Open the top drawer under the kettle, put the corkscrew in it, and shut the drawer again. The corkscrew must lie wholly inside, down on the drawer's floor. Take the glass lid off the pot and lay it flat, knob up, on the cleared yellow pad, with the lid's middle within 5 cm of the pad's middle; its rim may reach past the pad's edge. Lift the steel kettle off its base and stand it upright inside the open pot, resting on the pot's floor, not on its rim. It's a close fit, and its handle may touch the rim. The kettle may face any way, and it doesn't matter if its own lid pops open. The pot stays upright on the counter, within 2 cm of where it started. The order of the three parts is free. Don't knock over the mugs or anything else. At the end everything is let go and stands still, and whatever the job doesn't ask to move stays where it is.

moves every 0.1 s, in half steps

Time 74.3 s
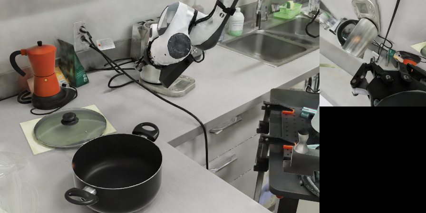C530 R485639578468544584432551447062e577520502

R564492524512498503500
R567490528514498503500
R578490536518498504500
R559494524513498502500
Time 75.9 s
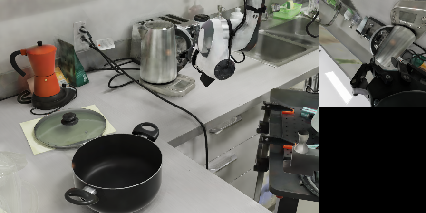C530 R524636602473513595426560470062e577519504

R546518542513498495500
R540518551515498496500
R541518558515498496500
R532520549511498496500e470534525
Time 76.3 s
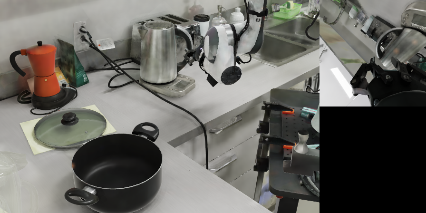C530 R531636608474505597425562477062e574523504

R513524546509498495500e471532528
R497522543504498495500
R485524540504498495500
R480524537
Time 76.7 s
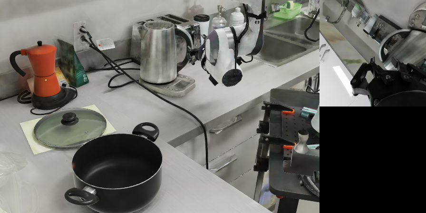C530 R533636614476501597425563480062e571526507

R481524531
R482526527
R485526526500496496500
R485526526
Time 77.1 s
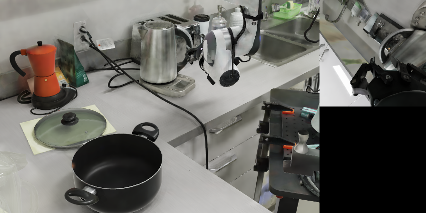C530 R532637617476500597425563481062e569528508

R487526527500496496500
R488524521
R489522514
R490522511
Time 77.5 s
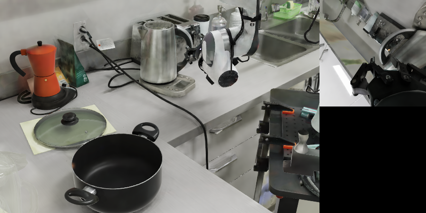C530 R532637619476499597425564482062e568530509

R490520506
R492520507
R492518507e497506521
R495518506
